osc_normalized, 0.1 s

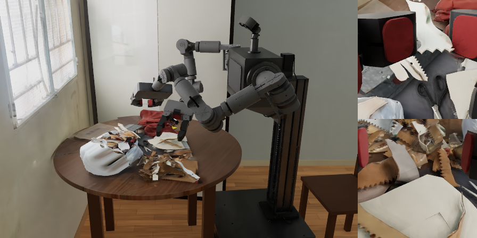R 422 -107 95, 35 87 -34, 94 -33 13, 106. L 565 -163 266, 23 -81 -54, -97 -16 -17, 3. Camera 561 1777 880, -10 -93 -34, -99 10 0

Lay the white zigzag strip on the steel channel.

[0.000, 0.000, 0.000, 0.000, 0.000, 0.000, -1.00, 0.094, 0.008, -0.099, 0.011, 0.036, 0.094, 1.00]
